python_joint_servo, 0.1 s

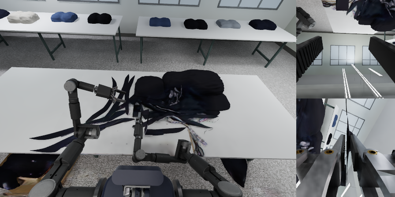R joints -44 105 12 -92 -49 94 -43, 570 27 330, 100 -2 5, -3 38 93, 8. L joints -157 -93 90 -85 -70 109 -150, 581 130 514, 8 -90 -43, 100 9 -1, 71. Camera -53 -17 1211, 67 -1 -74, 1 -100 3
right.servo_j([-0.772, 1.832, 0.204, -1.610, -0.858, 1.642, -0.744])
right.gripper.move(0.008)
left.servo_j([-2.735, -1.629, 1.579, -1.477, -1.222, 1.900, -2.620])
left.gripper.move(0.071)

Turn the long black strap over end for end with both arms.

right.servo_j([-0.770, 1.833, 0.206, -1.613, -0.858, 1.643, -0.746])
right.gripper.move(0.002)
left.servo_j([-2.732, -1.633, 1.582, -1.482, -1.221, 1.900, -2.625])
left.gripper.move(0.075)
